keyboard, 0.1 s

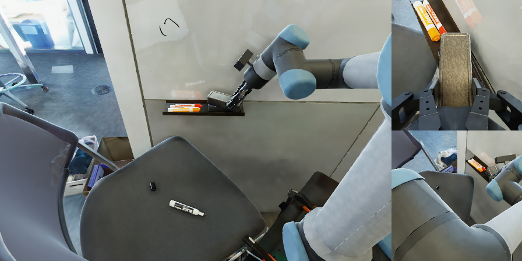R 136 470 663, -44 87 23, 45 0 89, 47. Camera 648, 0 68 73, 100 0 0

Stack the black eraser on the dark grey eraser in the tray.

> f1 x40
